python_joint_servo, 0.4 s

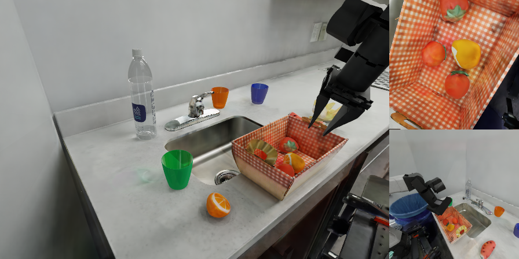R joints -6 76 77 -72 -2 62, 260 20 189, 33 0 -94, -87 -39 -31, 29. Camera 87 469 418, 69 -51 -50, -59 -81 1
arm.servo_j([-0.098, 1.318, 1.345, -1.263, -0.037, 1.074])
arm.gripper.move(0.029)

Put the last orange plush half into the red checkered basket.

arm.servo_j([0.203, 1.467, 1.505, -1.274, 0.113, 0.994])
arm.gripper.move(0.032)
